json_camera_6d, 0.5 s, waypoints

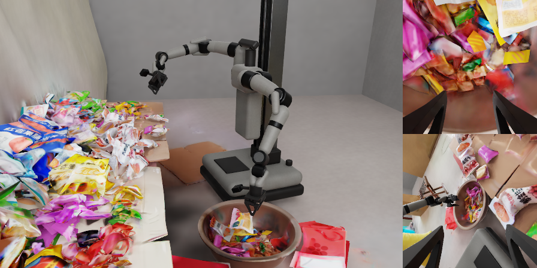R -244 -258 2010, 14 71 -69, -60 61 52, 67. L 241 350 1611, 0 94 35, 50 -30 81, 49. Camera 613, 0 -94 -34
{"right": {"position": [-0.244, -0.258, 2.010], "rotation": [-0.791, -0.335, -0.511, -0.595, 0.615, 0.518], "gripper": 0.067}, "left": {"position": [0.241, 0.350, 1.611], "rotation": [-0.865, -0.179, 0.469, 0.502, -0.302, 0.810], "gripper": 0.049}}

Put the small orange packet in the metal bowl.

{"done": true}
